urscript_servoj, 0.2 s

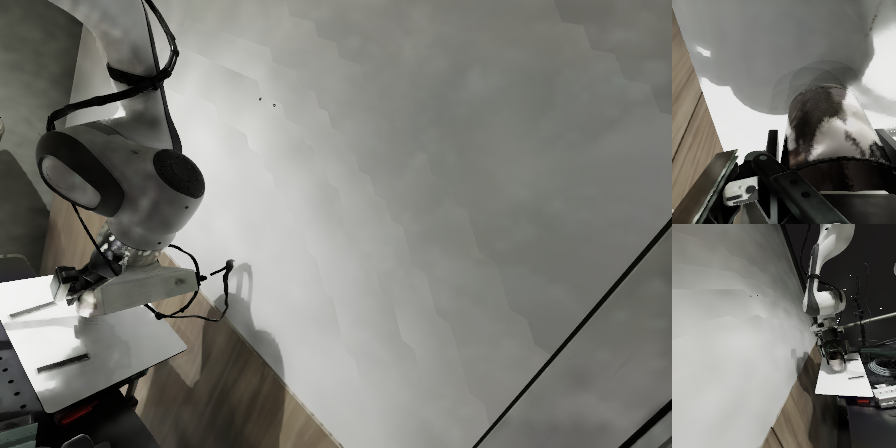R joints 5 0 -9 -161 56 149 -145, 344 29 102, 4 43 -90, -100 2 -3, 69. Camera 107 -449 522, 89 39 -24, 46 -78 43
servoj([0.0856, -0.0059, -0.1586, -2.8126, 0.9720, 2.6001, -2.5310])
rq_move(55)

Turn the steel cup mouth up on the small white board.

servoj([0.0738, 0.0839, -0.1730, -2.7682, 1.0539, 2.5845, -2.6350])
rq_move(171)
